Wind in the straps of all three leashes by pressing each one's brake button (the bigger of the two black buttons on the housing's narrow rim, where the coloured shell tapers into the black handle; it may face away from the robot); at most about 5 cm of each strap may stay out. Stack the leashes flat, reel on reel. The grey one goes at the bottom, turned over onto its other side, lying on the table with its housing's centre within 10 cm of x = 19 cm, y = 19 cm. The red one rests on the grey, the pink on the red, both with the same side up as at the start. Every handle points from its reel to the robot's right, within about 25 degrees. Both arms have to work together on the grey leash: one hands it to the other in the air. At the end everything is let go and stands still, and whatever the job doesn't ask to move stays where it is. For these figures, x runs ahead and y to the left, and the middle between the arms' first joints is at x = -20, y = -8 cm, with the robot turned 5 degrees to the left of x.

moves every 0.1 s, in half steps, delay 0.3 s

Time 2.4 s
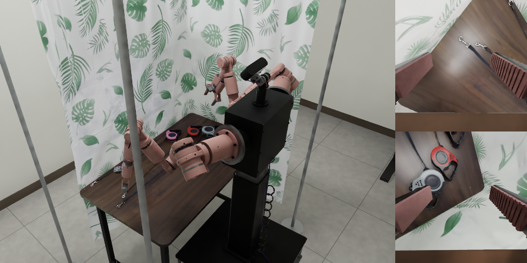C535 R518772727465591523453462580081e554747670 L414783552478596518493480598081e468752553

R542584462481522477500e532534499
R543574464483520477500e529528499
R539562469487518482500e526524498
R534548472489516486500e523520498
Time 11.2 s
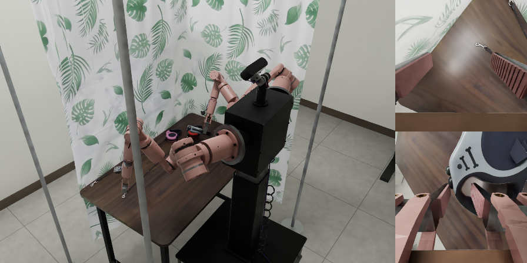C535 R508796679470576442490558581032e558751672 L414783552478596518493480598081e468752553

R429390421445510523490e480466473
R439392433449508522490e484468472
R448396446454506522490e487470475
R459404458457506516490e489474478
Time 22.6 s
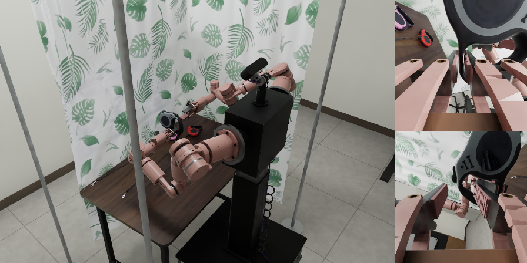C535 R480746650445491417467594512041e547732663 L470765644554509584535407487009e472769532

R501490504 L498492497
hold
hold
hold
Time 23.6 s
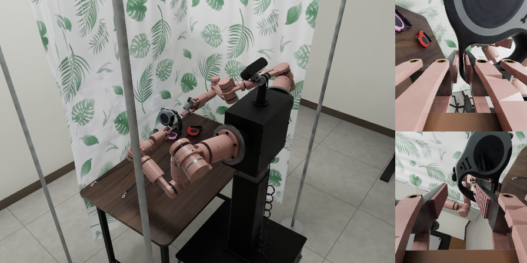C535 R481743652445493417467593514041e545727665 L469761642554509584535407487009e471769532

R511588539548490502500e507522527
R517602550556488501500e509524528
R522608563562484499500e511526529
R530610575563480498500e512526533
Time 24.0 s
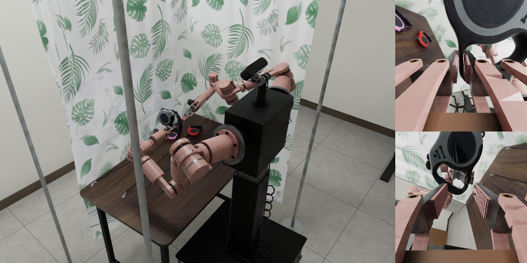C535 R482757658447516417465586538041e546730668 L469761642554509584535407487009e471769532

R538610586568474497500e514526532
R543604595568468497500e514526532
R544596604566466496500e514524532
R546582610564462493500e514524529
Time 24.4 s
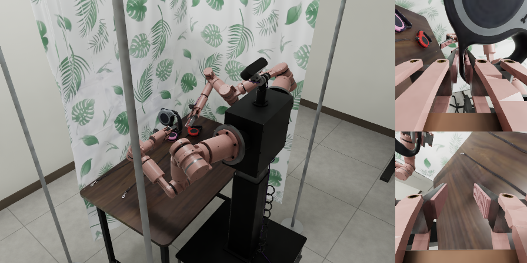C535 R488781673458554427457559569041e548735675 L469761642554509584535407487009e471769532

R546568610560458491500e514522529
R545554608557458490500e514520522
R539540600552460489500e513520518
R531528589544462490500e513518518
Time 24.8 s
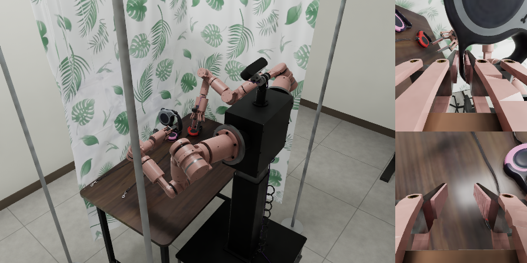C535 R497801696478586455437523574041e551740682 L469761642554509584535407487009e471769532

R527520577539466489500e511514514
R521512562529472489500e508510511
R512506543521478492500e506506511
R506502525512488496500e505506504
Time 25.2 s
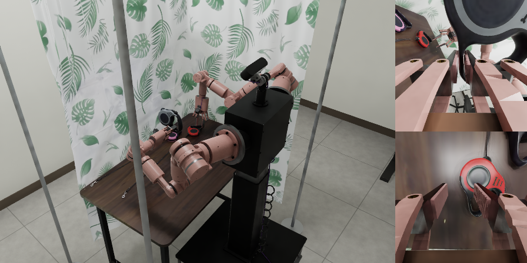C535 R505809717494599487417503556041e554744686 L469761642554509584535407487009e471769532

R503502508e501502502
hold
hold
hold
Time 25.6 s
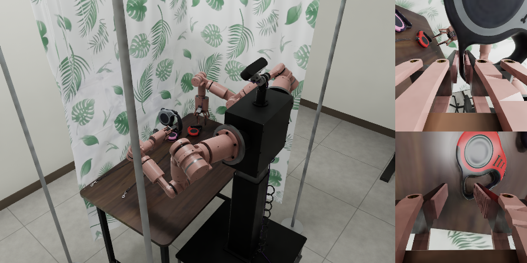C535 R507810725500600500411500545041e555746688 L469761642554509584535407487009e471769532

hold
R497508502500498500482
R495516506500496500482
R496514505500496500488
R500514503
R500516500
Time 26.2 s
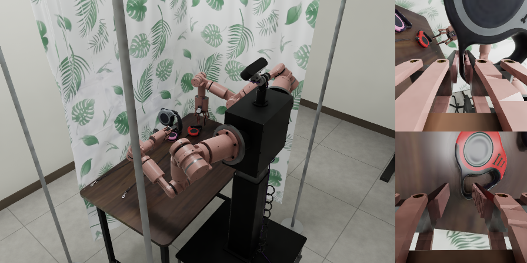C535 R507811726500600500410500544030e555746688 L469761642554509584535407487009e471769532

R500514500
R500512500
R500512500
R500512500
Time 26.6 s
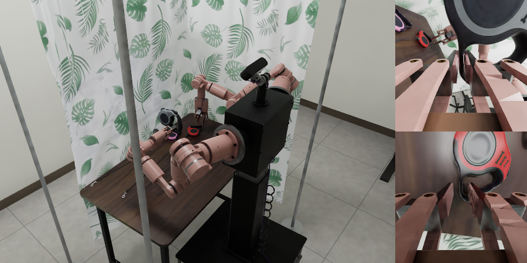C535 R507814727500600500410500543023e556746689 L469761642554509584535407487009e471769532

R502508499
R502506499
R500508500
R500508500
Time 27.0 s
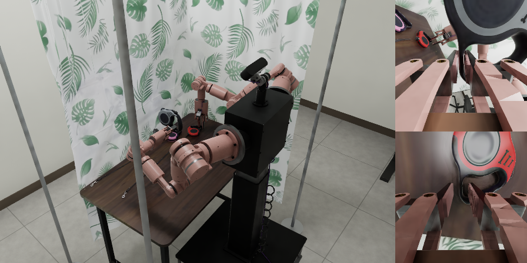C535 R507817727500600500409500543023e556747689 L469761642554509584535407487009e471769532

R500506500
R500506500
R500506500
R500506500
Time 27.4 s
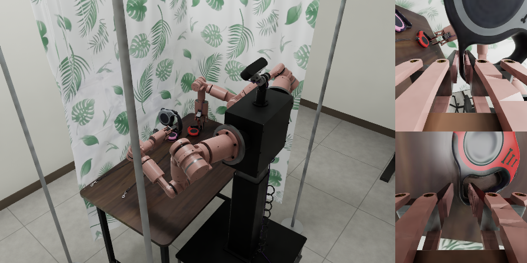C535 R507818727500600500409500542023e557748689 L469761642554509584535407487009e471769532

R500504500
R500504500
R500504500
R500504500
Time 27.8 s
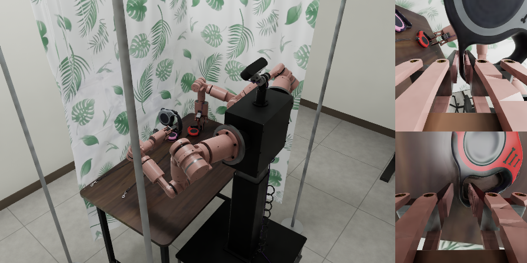C535 R507820727500600500409500542023e557748689 L469761642554509584535407487009e471769532

R499506498
R500506500
R500504500
R500504500
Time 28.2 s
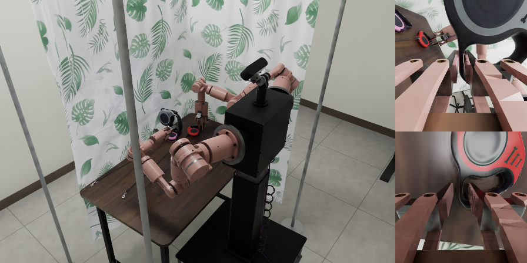C535 R507821727500600500409500542023e557748689 L469761642554509584535407487009e471769532

R502504499
hold
hold
hold
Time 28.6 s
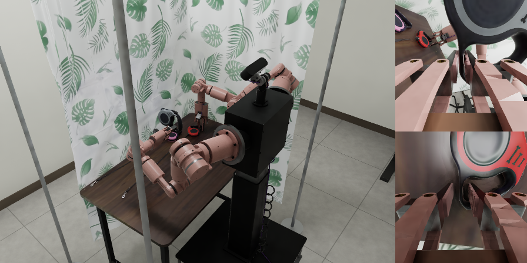C535 R507822727500600500409500542023e557748689 L469761642554509584535407487009e471769532

hold
R500500500500502500477
R500500500500502500477
R498500501500500500488
R500500500500500500494
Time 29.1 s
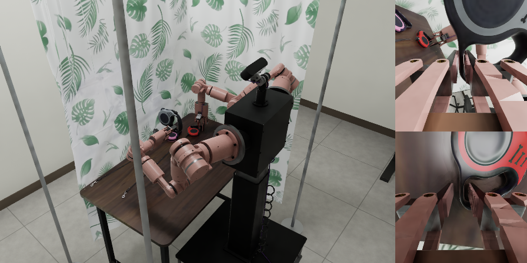C535 R507822727500600500410500543018e558748689 L469761642554509584535407487009e471769532

R500500500500500500494
R500500500500500500494
R502488499
R504478495
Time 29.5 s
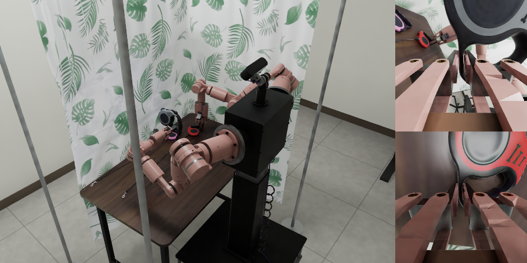C535 R507822727500600500410500543007e558748689 L469761642554509584535407487009e471769532

R504474495
R504472495
R502474496
R502474496
R505474496
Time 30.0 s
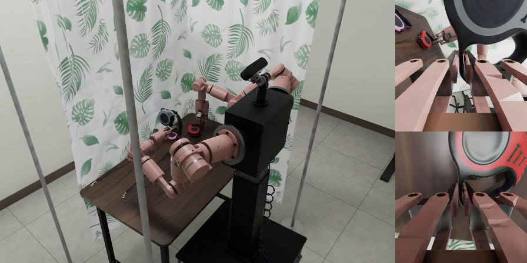C535 R508817726500600500410500543007e557748688 L469761642554509584535407487009e471769532

R502486499
hold
hold
hold
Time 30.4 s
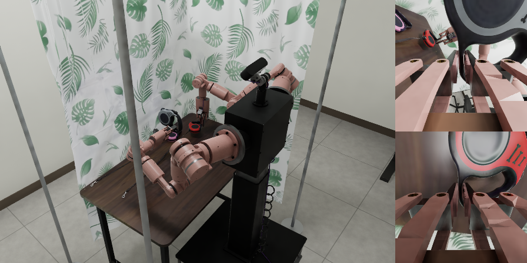C535 R509812725500600500410500543007e556748687 L469761642554509584535407487009e471769532

R494496499e498498501
R484484495501500502494e495494504
R470466490504500505494e493490508
R457452482505498506494e490486510
R451442474505496506494e487478512
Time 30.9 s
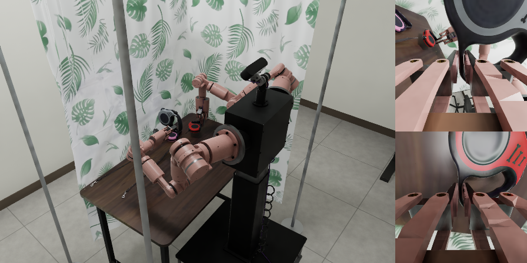C535 R508811725500600500410500543007e556747687 L469761642554509584535407487009e471769532

R448434464508494507494e483474515
R451428457509494506494e483472515
R458428449510494503494e479466515
R469430444510492500494e481464514
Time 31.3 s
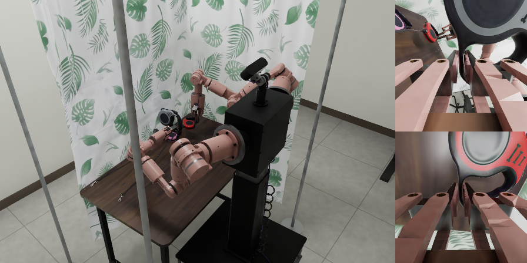C535 R498800719495600503409494542007e553743689 L469761642554509584535407487009e471769532

R482436441512490499493e481462511
R495444442515492497493e483464510
R510454446520492493493e482462509
R521462455521492492493e483462507
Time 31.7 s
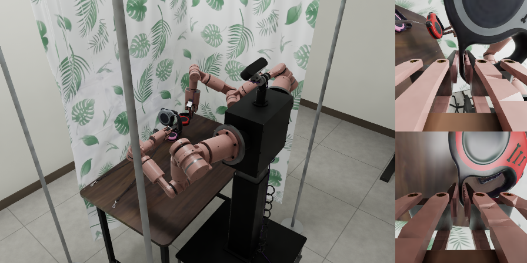C535 R490785707494599510407490536008e549736692 L469761642554509584535407487009e471769532

R531470465522494489493e484464505
R537476476523494488493e486464501
R539482486526496488493e488468501
R541486495524498489493e490472500
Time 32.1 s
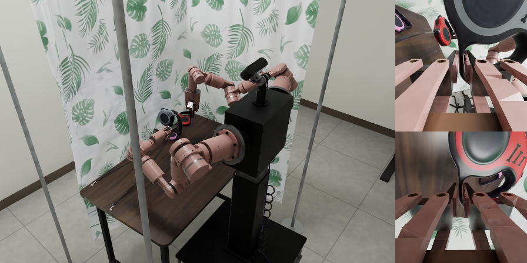C535 R493776696499597524405491531008e546728694 L469761642554509584535407487009e471769532

R538486502521498492493e493478500
R531488505518498494493e494482499
R524494505515498494493e496486498
R512496503508500497493e496492498
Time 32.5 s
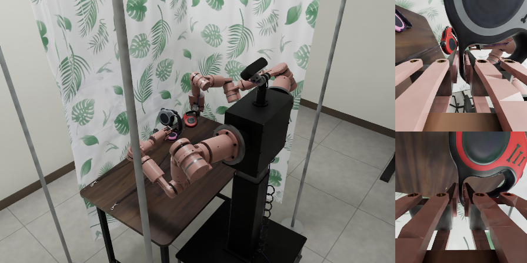C535 R502772693506591541404494527008e543722694 L469761642554509584535407487009e471769532

R504498502e499498498
hold
hold
hold
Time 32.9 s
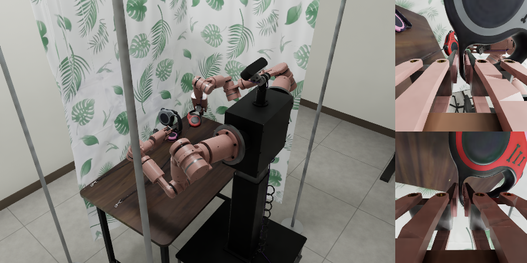C535 R507770694509587549403495526008e542719694 L469761642554509584535407487009e471769532

hold
L500500503e497498502
L499500506498500497492e495498504
L500502510492500493492e496496505
L501504514489498488492e499496508
L501504519488496487492e500496507
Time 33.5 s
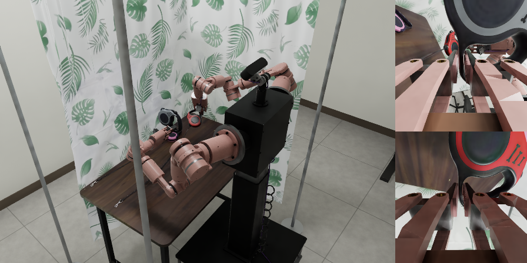C535 R507770694509587549403495526008e542719694 L469761643554509584535407488009e471769532

L502508523485496483492e500496510
L503508528483496480492e498494514
L503508530482494479492e498492514
L504510532481494477492e498492514
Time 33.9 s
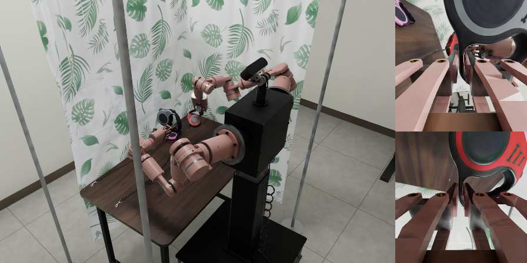C535 R507770694509587549403495526008e542719694 L468762646553512584526403497009e470768534

L505512534479494475492e497490517
L504510536477492472492e499490518
L504512539476490471492e499490518
L505512541475490473492e497488520
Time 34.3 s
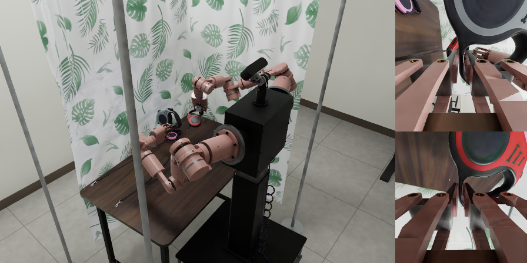C535 R507770694509587549403495526008e542719694 L469764653551515585508401513009e470766537

L507512540474490472492e497486520
L507510540476488471492e498486521
L508512541476488471492e500486520
L508510541476486471492e498484521
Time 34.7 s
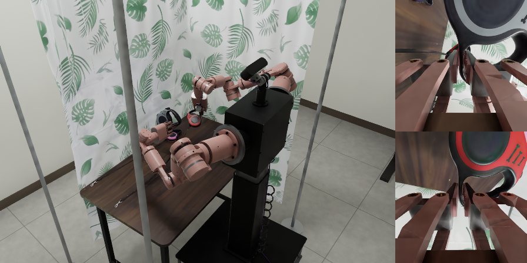C535 R507770694509587549403495526008e542719694 L469767661548521585483407532009e469764541

L507508540477486472492e498484521
L507510540477486472492e499482523
L507508540477484472492e499482523
L508504538478484474492e500482520
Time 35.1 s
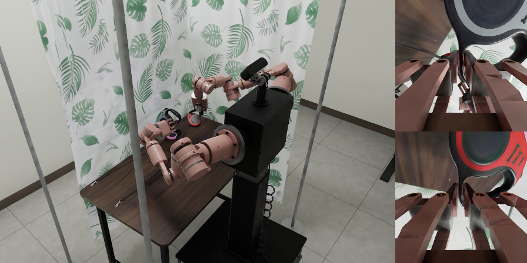C535 R507770694509587549403495526008e542719694 L471770670544526586457422546008e469761546

L507504537481484474492e500482520
L507502537482484476492e500484520
L508502534483484477492e500482520
L507498532486484478492e501484519
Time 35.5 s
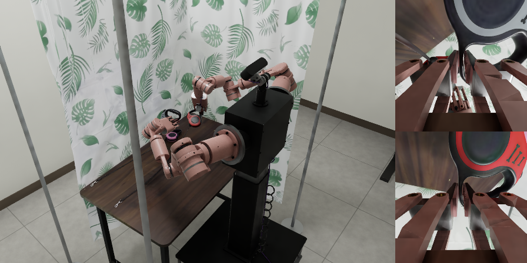C535 R507770694509587549403495526008e542719694 L472772679539532586435443551008e469757550

L507498530486484478492e501484519
L506496528489486481492e502484516
L506496528490486483492e502484516
L506494525491486482492e501486514
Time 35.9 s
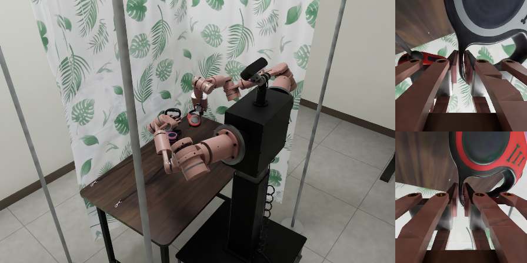C535 R507770694509587549403495526008e542719694 L473772686534537587419464547009e469753555

L507492522494488485492e501486512
L505494521493490488492e502486513
L504494519494490489492e501488512
L502492516497490490492e502490509
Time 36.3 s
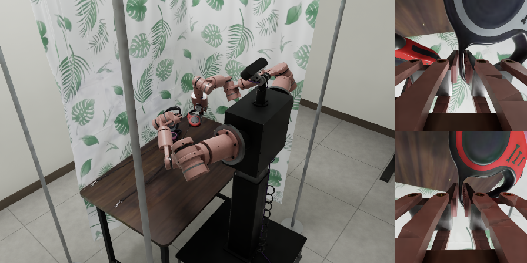C535 R507770694509587549403495526008e542719694 L474771692530539587410480539009e469750558

L504494512497494490492e502492506
L504496509497496492492e500492507
L503494508499496496492e501494504
L501498504e501498502
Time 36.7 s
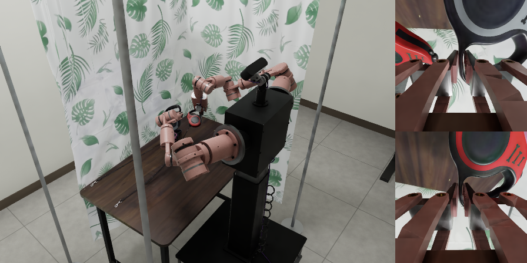C535 R507770694509587549403495526008e542719694 L474770695527540588406490533009e470748560

Le500498503
hold
hold
hold
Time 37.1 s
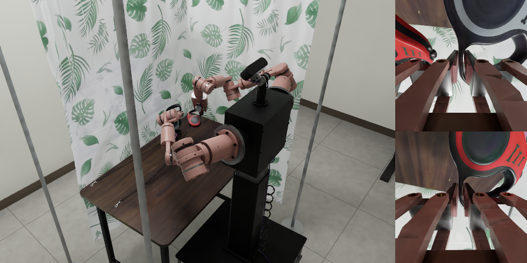C535 R507770694509587549403495526008e542719694 L475770697526539588405493531009e470747561

hold
L508502501
L514504502
L516504501
L514504502
L514504502
L511502502
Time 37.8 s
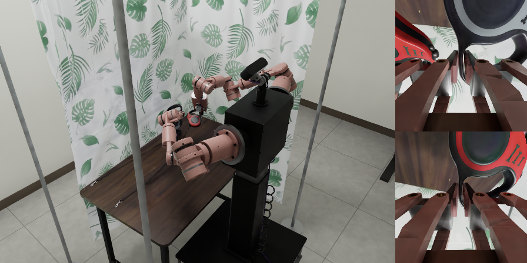C535 R507770694509587549403495526008e542719694 L477770697526539588405493531009e471748561

L510502500e496502498
L510502500e496502498
L508504501
L507502502
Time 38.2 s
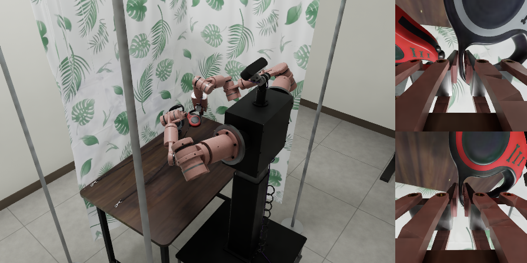C535 R507770694509587549403495526008e542719694 L480770698526539588405494531009e473748561

L506502501
L507502500
L506502501
hold
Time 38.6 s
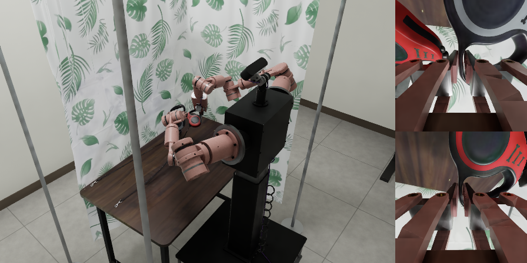C535 R507770694509587549403495526008e542719694 L481771698526539588405493531009e473749561

L503500500
L504500499
L503500498
L505500496
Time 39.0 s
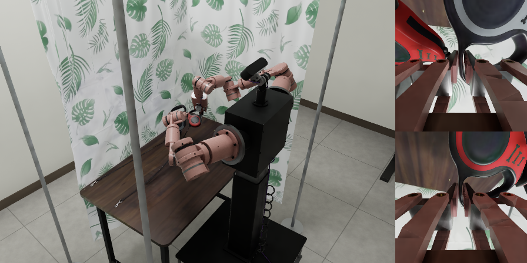C535 R507770694509587549403495526008e542719694 L482772698526539588405493531009e474749561

L506500498
L504502499
L504500499
L504500499
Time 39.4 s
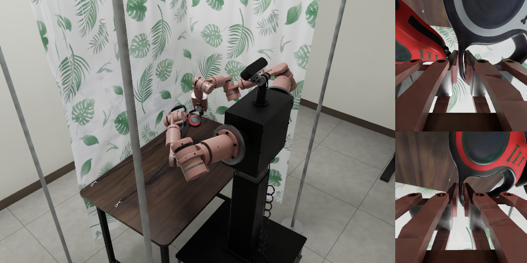C535 R507770694509587549403495526008e542719694 L482771697525539588405493530009e474749560

L506502498
L506502498
hold
hold
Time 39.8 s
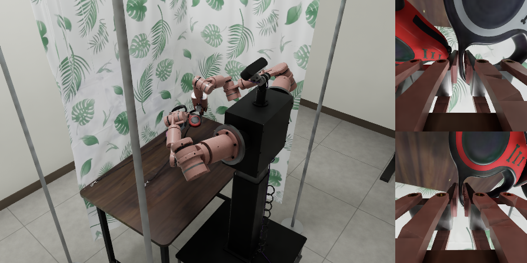C535 R507770694509587549403496526008e542719694 L483772697525539588405493530009e475750560

hold
hold
hold
hold
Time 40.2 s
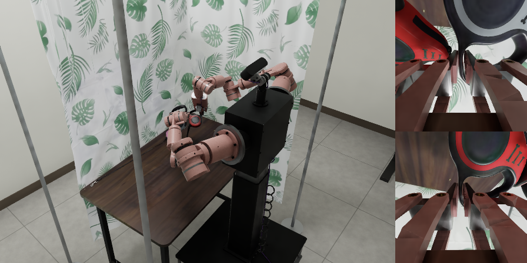C535 R507770694509587549403496525007e542719694 L483771697525539589405492530009e476750560

hold
hold
hold
hold
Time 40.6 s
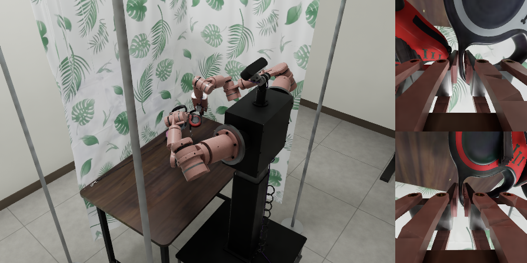C535 R507770694509587549403496525007e542719694 L483771697525539589405492530009e476750560

hold
hold
hold
hold
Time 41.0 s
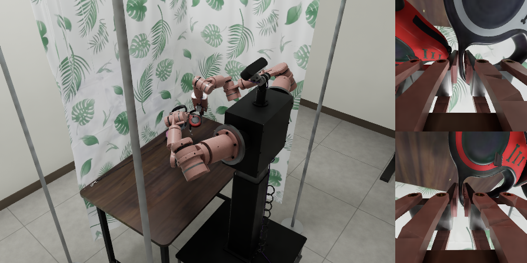C535 R507770694509587549403496525007e542719694 L483771697525539589405492530009e476750560

hold
hold
hold
L490496503
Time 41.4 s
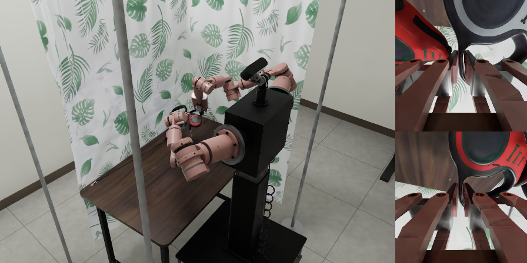C535 R507770694509587549403496525007e542719694 L483771697525539589405492530009e475750560

L482494506
L480492507
L482492506
L482494506
L486496505
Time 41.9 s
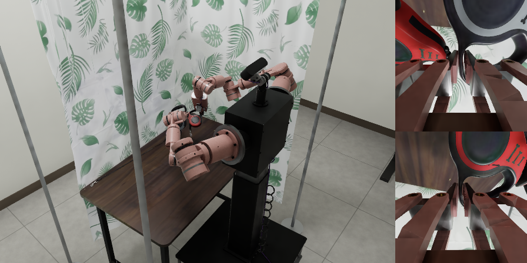C535 R507770694509587549404496526007e542719694 L482771698526540588405493531009e474749561

L492486503
L496476501
L496472501
L496472501
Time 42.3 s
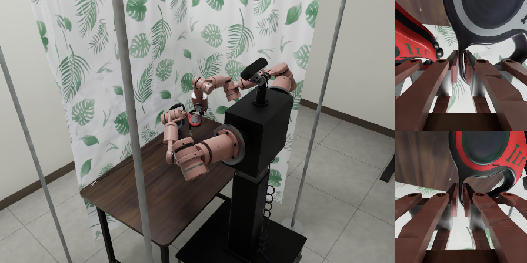C535 R507770694509587549404496526008e542719694 L480769699526540588405493531009e471746562

L496472501
L498484501
hold
hold
